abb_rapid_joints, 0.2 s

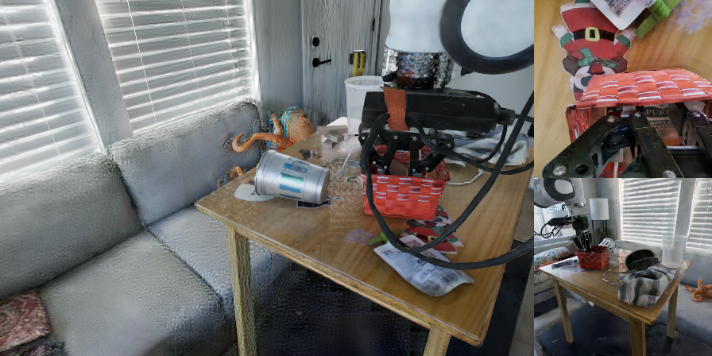R joints -10 -25 32 -147 9 128 73, 396 148 65, 7 -7 -100, 85 53 3, 30. Camera 143 596 346, 71 -52 -48, -62 -78 -7
MoveAbsJ [-9.9,-25.2,31.9,-146.9,9.0,128.0,73.5], vmax, fine, tool0;
g_MoveTo 29.6;

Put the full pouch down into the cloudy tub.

MoveAbsJ [-10.2,-24.0,32.5,-146.3,8.4,129.3,74.7], vmax, fine, tool0;
g_MoveTo 30.4;
